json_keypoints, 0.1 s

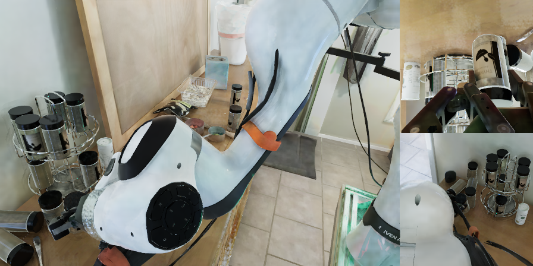R 594 377 86, 78 -18 -60, 25 97 4, 42. Camera 223 605 520, 38 -76 -53, -88 -47 6
{"arm": {"points": [500.8, 398.1, 158.0, 586.1, 346.4, 84.4, 601.9, 406.8, 86.8]}}

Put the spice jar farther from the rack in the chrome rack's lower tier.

{"arm": {"points": [480.4, 374.7, 170.3, 585.0, 336.2, 124.4, 591.1, 358.2, 125.5]}}
